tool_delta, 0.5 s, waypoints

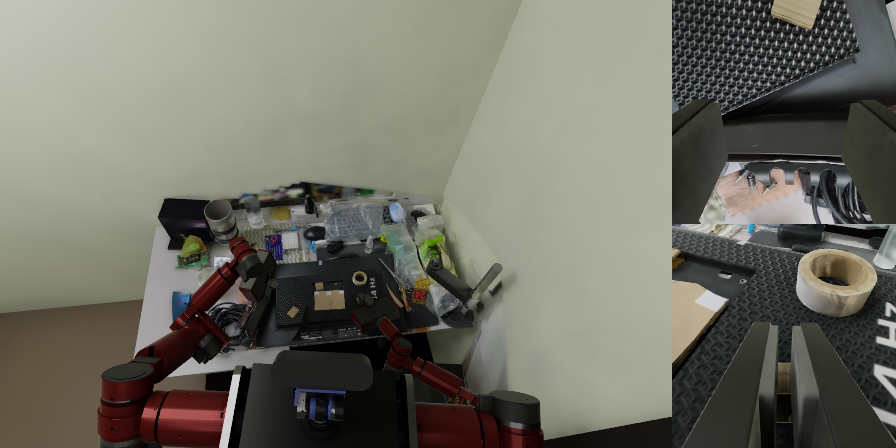R 127 1300 555, -38 51 77, 90 0 44, 5. L -201 1222 544, 20 98 -7, -30 0 -95, 51. Camera 1380, 2 83 56, 100 -2 0

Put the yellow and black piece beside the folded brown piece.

R505501505500491499534 L500500500500500500499
